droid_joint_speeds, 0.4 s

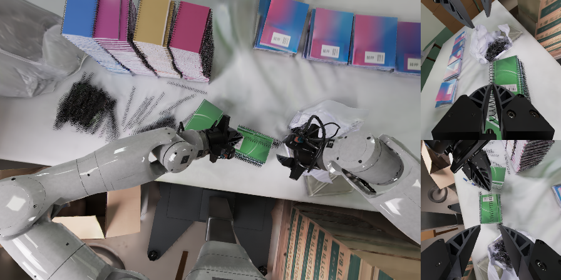R joints 53 -47 -62 -114 88 33 34, 363 -121 237, 3 38 -92, 95 -29 -9, 40. L joints 177 34 -157 -118 -35 14 -20, 389 6 171, 26 -68 -68, -88 13 -46, 11. Camera 333 83 931, 4 1 -100, 14 -99 -1

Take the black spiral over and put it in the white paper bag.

[0.00, 0.00, 0.00, 0.00, 0.00, 0.00, 0.00, 0.55, 0.00, 0.44, -0.09, 0.05, 0.01, 0.20, 0.05, 1.00]
